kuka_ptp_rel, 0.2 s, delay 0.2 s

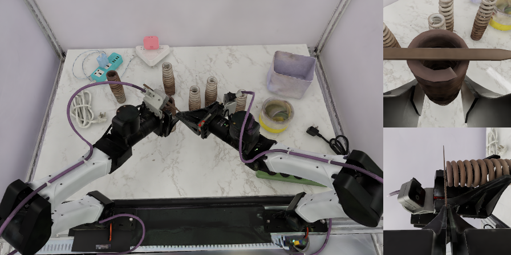R joints 50 77 38 37 0 89, 243 53 260, 63 78 -2, -1 -2 -100, 3. L joints -32 61 30 18 8 3, 294 96 183, 74 -63 -23, -65 -76 0, 47. Camera -184 15 936, 49 1 -87, 2 -100 -1

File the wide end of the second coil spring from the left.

R: PTP_REL {A1 -0.13, A2 -5.21, A3 -2.54, A4 -2.91, A5 -0.10, A6 0.01}
R: GRIP(0.0)
L: PTP_REL {A1 -0.22, A2 -0.03, A3 -0.08, A4 0.07, A5 -0.21, A6 -0.08}
L: GRIP(2.6)
